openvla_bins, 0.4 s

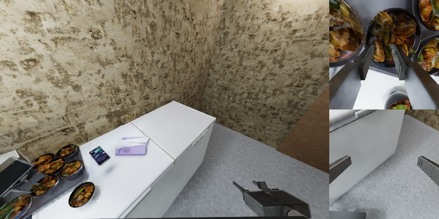R 390 358 516, -2 15 99, 100 -2 3, 92. L -639 377 515, 7 71 70, 30 -69 66, 25. Base. Camera 679, -1 -86 -52

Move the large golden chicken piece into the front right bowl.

128 128 128 128 128 128 255 129 136 131 128 128 127 69 128 128 128
